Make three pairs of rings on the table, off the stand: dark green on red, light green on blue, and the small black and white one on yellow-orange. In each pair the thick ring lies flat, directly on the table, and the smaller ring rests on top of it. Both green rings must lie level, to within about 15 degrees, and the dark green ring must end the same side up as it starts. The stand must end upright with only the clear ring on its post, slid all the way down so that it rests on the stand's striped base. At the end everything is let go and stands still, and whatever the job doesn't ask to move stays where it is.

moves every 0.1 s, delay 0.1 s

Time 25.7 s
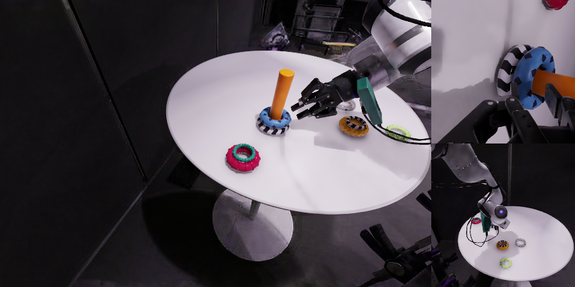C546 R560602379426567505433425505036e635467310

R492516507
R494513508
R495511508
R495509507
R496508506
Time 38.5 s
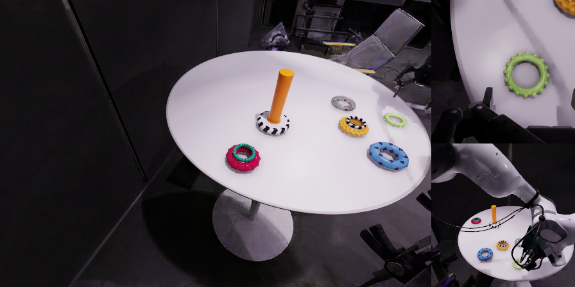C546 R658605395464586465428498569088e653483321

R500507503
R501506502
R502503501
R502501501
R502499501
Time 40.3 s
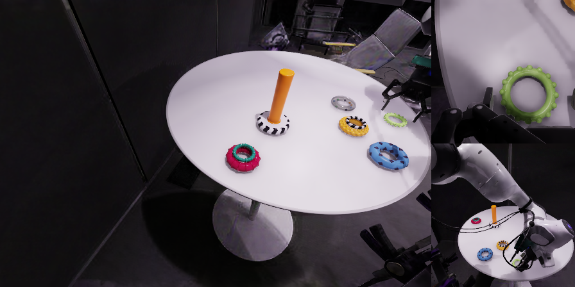C546 R652616390466586463429502570088e649485322

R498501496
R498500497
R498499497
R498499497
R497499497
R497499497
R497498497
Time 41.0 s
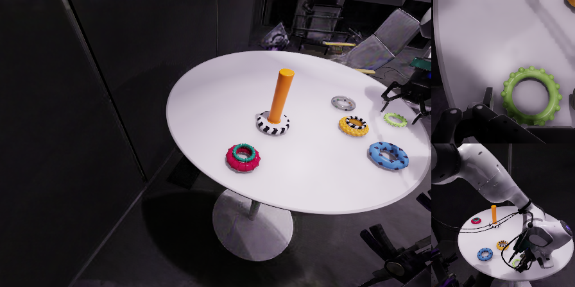C546 R652617389466587464429502571088e648485322

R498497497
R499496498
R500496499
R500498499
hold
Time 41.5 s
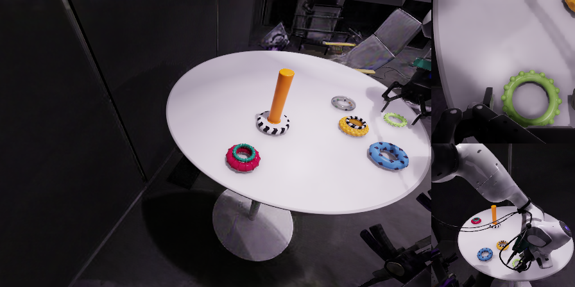C546 R651616388465587465429500570088e649483321

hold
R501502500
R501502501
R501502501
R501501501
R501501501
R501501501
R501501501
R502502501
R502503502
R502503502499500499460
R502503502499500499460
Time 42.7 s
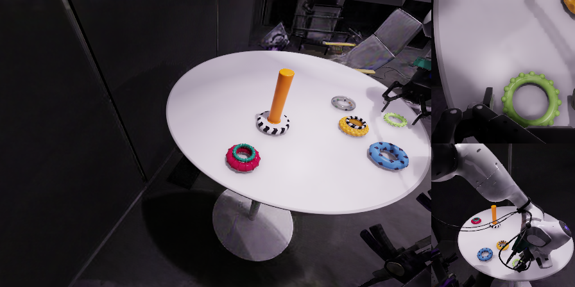C546 R651616388464587465429499570086e649483321

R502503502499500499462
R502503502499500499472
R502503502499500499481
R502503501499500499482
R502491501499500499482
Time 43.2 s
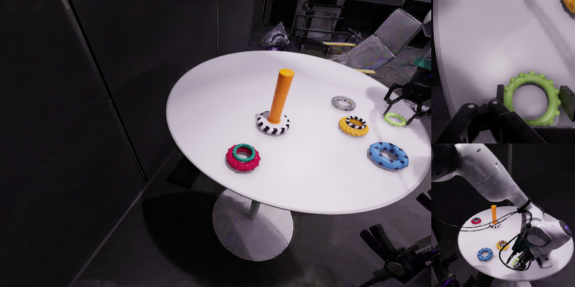C546 R651616388464587465429499570065e649483321

R501478500
R493464488
R483452475
R468453452
R455458432
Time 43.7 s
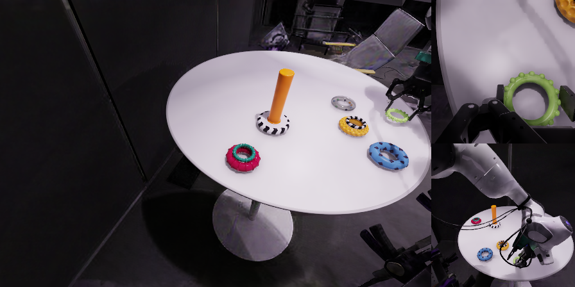C546 R650610388465587465429499570065e648479319

R447466418
R444473411
R443477410
R443478411
R454491425502503501490
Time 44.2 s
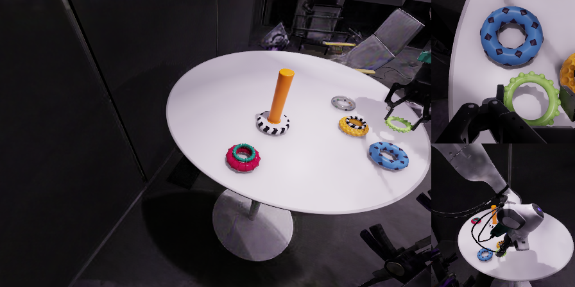C546 R632603365467586462427502568065e641462307

R465504438502503501490
R480512458502503501490
R491516474502503501490
R496512485502502501490
R498509492
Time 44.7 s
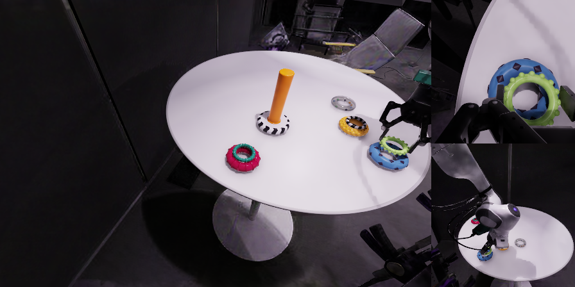C546 R622607348467587463428502569065e638455300

R497505494
R497503495
R496501495
R496500496
R496500495
R496500495
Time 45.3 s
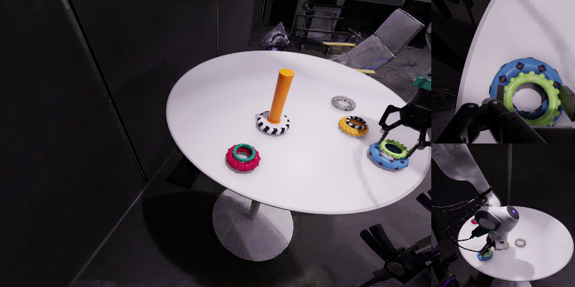C546 R622608348467587463428502570065e637456300

R497500495
R499500495
R499499495
R499499495
R500499495
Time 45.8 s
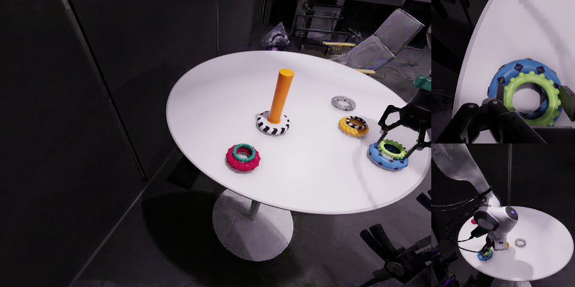C546 R621609348465587465429500570065e637456300

R501499497
R501499499
R501498501
R501497503
R501497503
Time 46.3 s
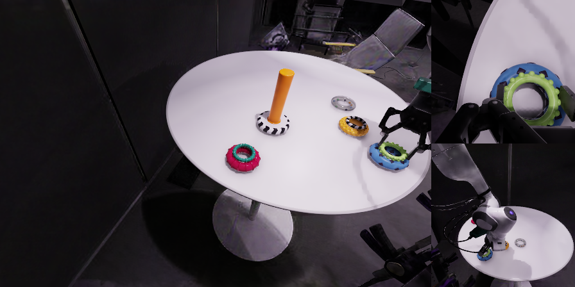C546 R621609346466587464429501570065e637455300

R501497503
R501497503
R500498503
R500498502
hold
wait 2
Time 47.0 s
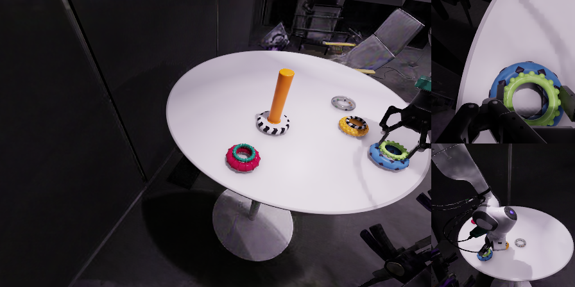C546 R621608347465587465429500570065e638455299

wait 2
R499501498
R499501497
R499501497
R499501497
R499501497
R499501497
R499501497499500500523
R499500497499500500523
R499500497499500500523
R499500497499500500514
R499489499499500500505
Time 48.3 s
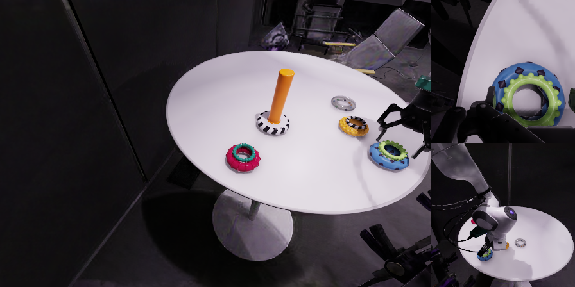C546 R621608346465587465429500570086e638455299

R499477500
R501471515499506502500
R503468529497512503500
R507479553495521505500
R509492572494528508500
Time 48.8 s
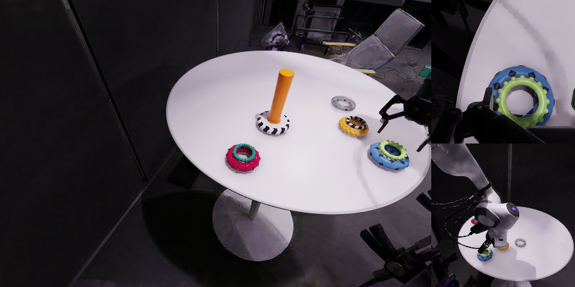C546 R620602350462585465432500573088e639454298

R510505586493533510500
R511516592492535512500
R509524595492535513500
R507526597493535514500
R505525597494534514500
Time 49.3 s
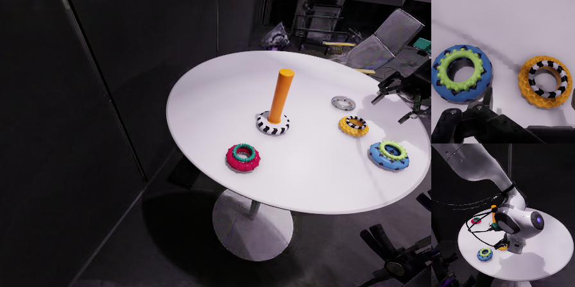C546 R624600378439577480467498594088e646463308

R504522596495534514500
R503518582496529512500
R503515568497523511500
R501511546498515507500
R500508529498509505500
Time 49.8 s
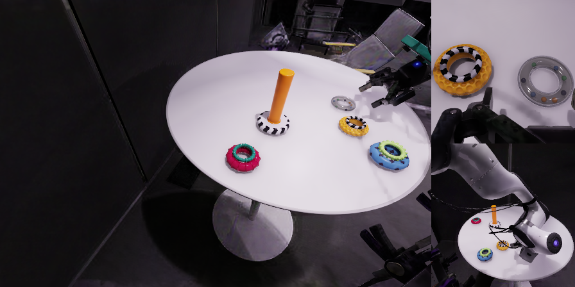C546 R625605405426567502502499600088e652478319

R500506518498506503500
R500504513499504502500
R500503510499504502500
R501503509499503502500
R502504507499503501500
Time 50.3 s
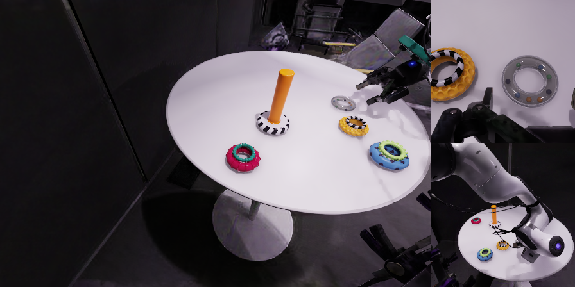C546 R625606409424565505506499600088e653482320

R502504505
R501503503
hold
hold
hold
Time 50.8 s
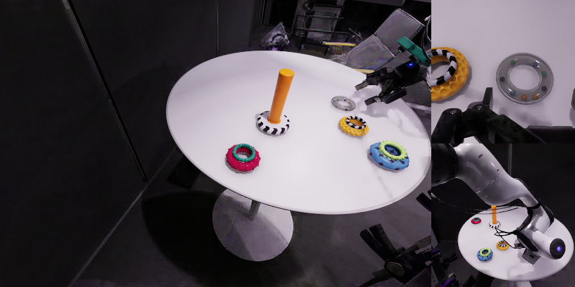C546 R625607411424564506509500600088e654484321

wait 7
R491508499
R483517500
R476524500
R473530502
R475527504
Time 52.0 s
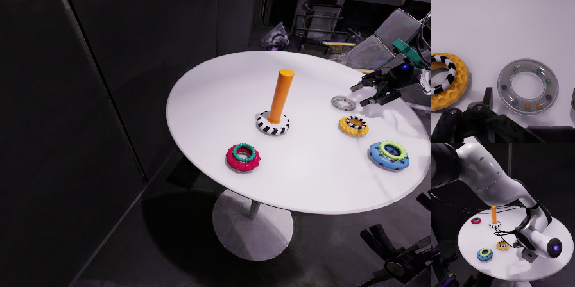C546 R621610410423563506508501600088e653485322

R479521506
R485514507
R490510507
R493507506
R495506506
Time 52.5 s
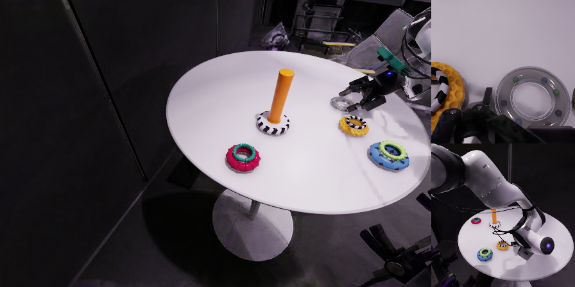C546 R613615410423564505508501600088e650488323

R497506506
R499507505
R499507505
R500507505
R500507505
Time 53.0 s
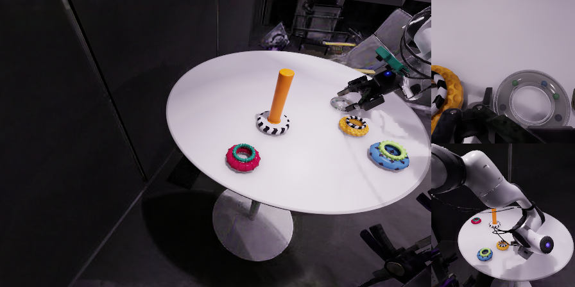C546 R612615411423564505508501600088e650488323

R499506504
R499504503
R500502502
hold
hold
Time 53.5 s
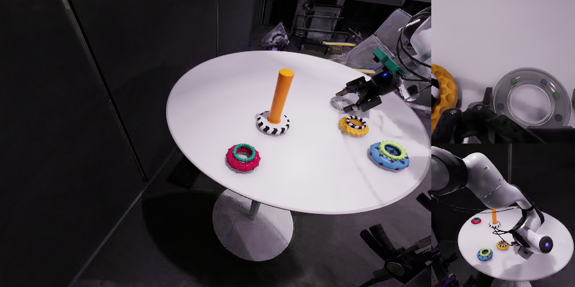C546 R612616412424565506508500600088e649489324

hold
hold
hold
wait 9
R499499498500499500478
R499499498500499500478
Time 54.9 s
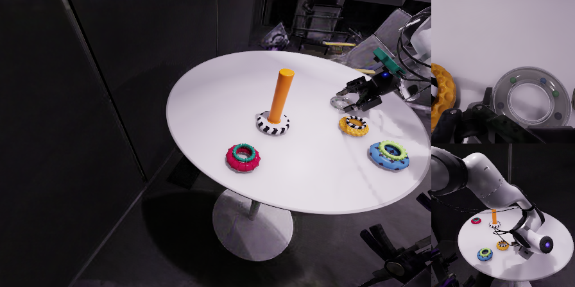C546 R612616412424565507509500600086e649490324

R499499498500499500481
R499499498500499500484
R499499498500499500484
R499499498500499500484
R499486498
R499474498
R492451494500497500490
R485431489499496500490
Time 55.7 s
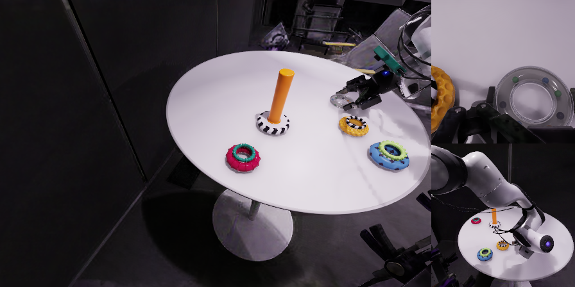C546 R612614413424564507508499600083e649488323

R470422480498492500490
R459420472497490499490
R448427464497487498490
R442435460497486497490
R438443458498485498490
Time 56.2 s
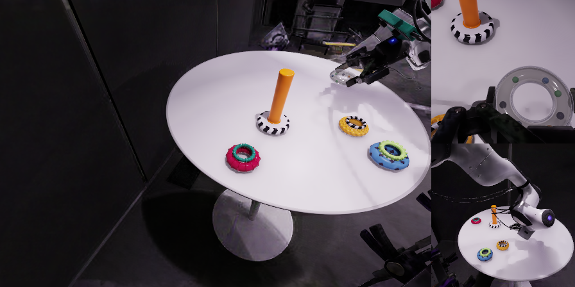C546 R598587409422563498496498600083e645473315

R437448458498485498490
R437452458498484498490
R438454459498484498490
R437460460498483498490
R436465461498483498490
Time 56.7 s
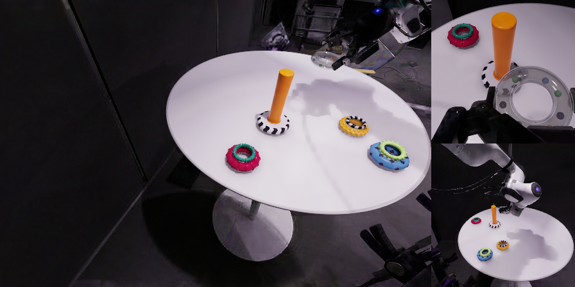C546 R572568396425563482475498597082e637463307

R436481464498485498490
R437496468499487498490
R447507475499491498490
R457513482499495498490
R475512495
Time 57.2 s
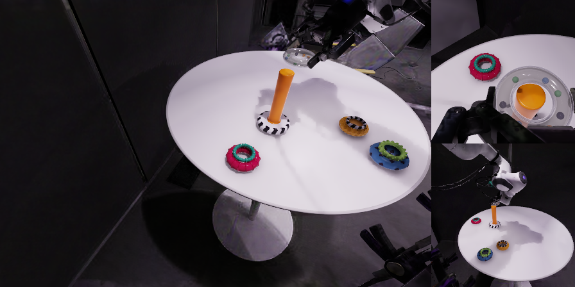C546 R548562381430563467458499591082e630461303

R488510503
R496506508
R499503510
R499502509
R499502509
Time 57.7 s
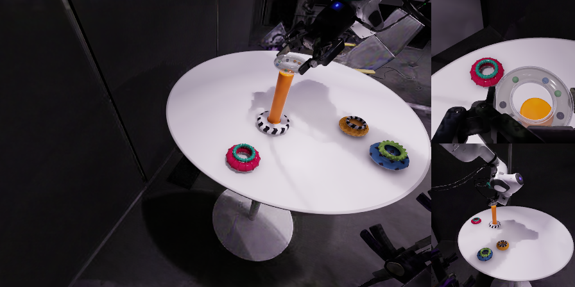C546 R544564379430563466456500590082e628462304

R499503507
R498503505
R498502502
hold
hold
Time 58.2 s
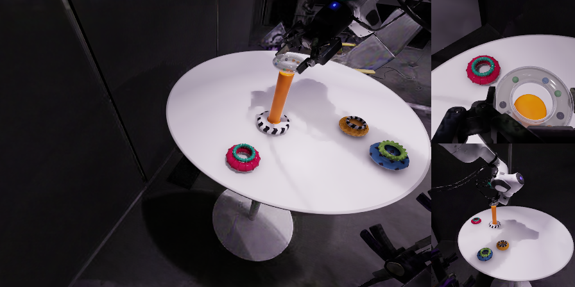C546 R543565381431564467457500590082e627463305

hold
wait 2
R502504500
R504509501
R503516501
R503522500
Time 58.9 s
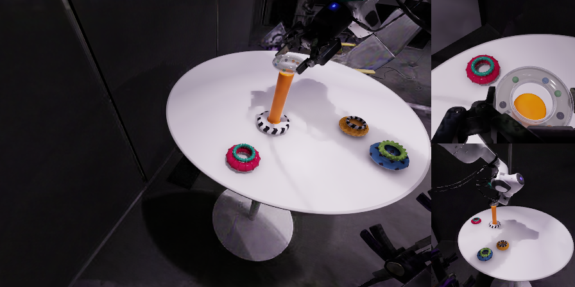C546 R544566381431564467458501591082e627464305

R501530500
R500536499
R499550500
R498561501
R498569502
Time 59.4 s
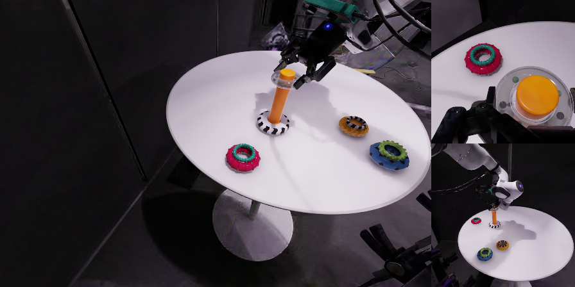C546 R545578380432566467458502591082e626469309

R497573503501499503490
R496566504501500503490
R495558505502500504490
R494541505502500504490
R495527505502500504490
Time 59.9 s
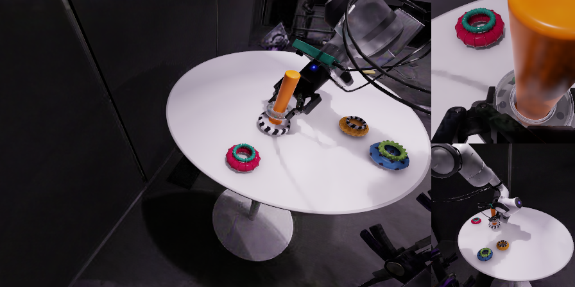C546 R546604380433566466457503590082e624482316

R495512505502500503490
R496503505502500503490
R496499505502500503490
R497498503502500503490
R497499502501500503490
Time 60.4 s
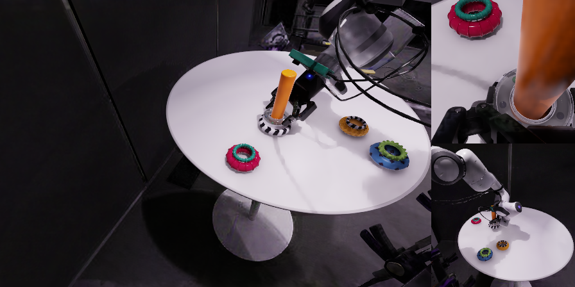C546 R545609381433566466457502590082e623487319

R497500501501500503490
R498500500
hold
hold
hold
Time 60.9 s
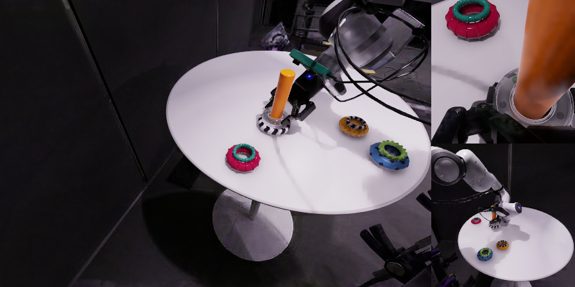C546 R544608381431564467457500590082e623487319

R501499500500500500514
R501499500500500500505
R501499500500500500505
hold
R511493504
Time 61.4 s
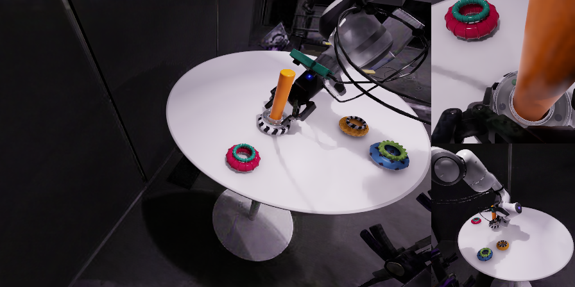C546 R544608381430564467458500591088e624487319

R520487508
R538473515501499497500
R552459520502499494500
R552446518506498485500
R547438513508499477500
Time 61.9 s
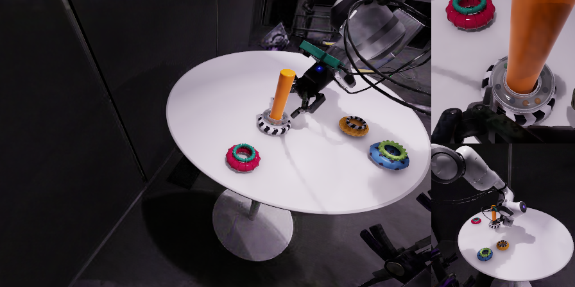C546 R554603388431566470458498591088e626484318

R533443502508499475500
R522452493507500476500
R513472489505501482500
R511489488503501488500
R511501489501502492500
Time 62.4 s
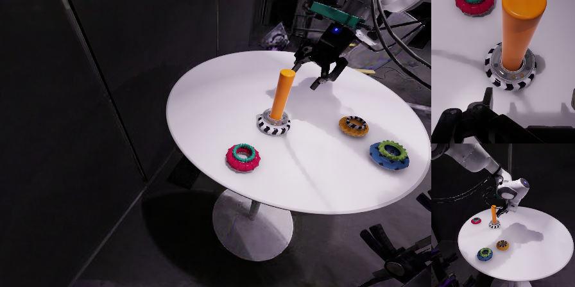C546 R562584393448582476456498590088e625470310

R513505492500502494500
R512504494500502495500
R509501495501501495500
R505498495501501497500
R502496495
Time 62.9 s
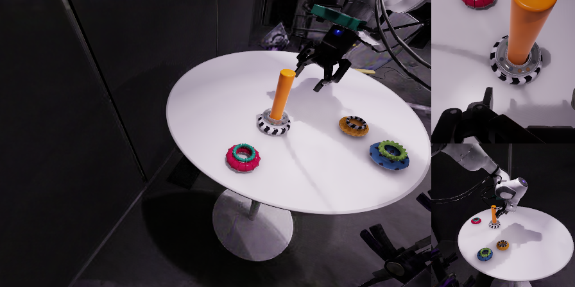C546 R565586392451584477457500590088e625468308

R500496496
R501498498
hold
R501502501
R500502501
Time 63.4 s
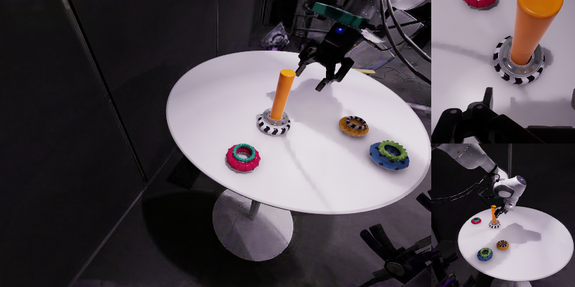C546 R565585390452585477457500590088e625466307

R499502502
R498502502
R498501502
R498501502
R498501502
R498501502
R498501502
R498501502
R499501502
R499501502
R499501502
R499501502
R499501501
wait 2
